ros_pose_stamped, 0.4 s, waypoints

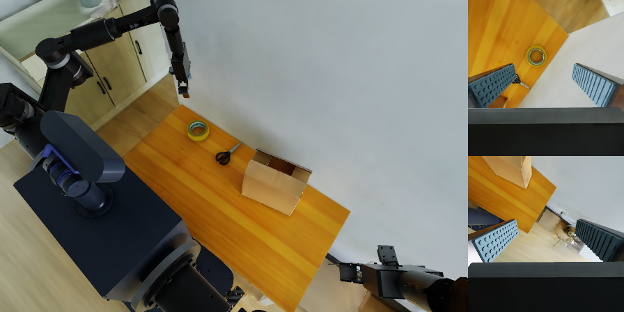R 304 -495 525, 30 1 -95, 61 -77 18, 84. L 519 356 311, 11 8 -99, 75 65 14, 84. Camera 33 -323 1171, 38 32 -87, 67 -74 1
right_pose: {position: {x: 0.3042, y: -0.4949, z: 0.5248}, orientation: {x: 0.930, y: 0.333, z: 0.147, w: 0.045}}
right_gripper: {position: 0.0844}
left_pose: {position: {x: 0.5191, y: 0.3561, z: 0.3108}, orientation: {x: 0.413, y: 0.908, z: 0.059, w: 0.036}}
left_gripper: {position: 0.0844}

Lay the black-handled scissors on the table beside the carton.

right_pose: {position: {x: 0.3043, y: -0.4948, z: 0.5249}, orientation: {x: 0.930, y: 0.333, z: 0.147, w: 0.045}}
left_pose: {position: {x: 0.5205, y: 0.2619, z: 0.1830}, orientation: {x: 0.208, y: 0.977, z: 0.032, w: 0.023}}
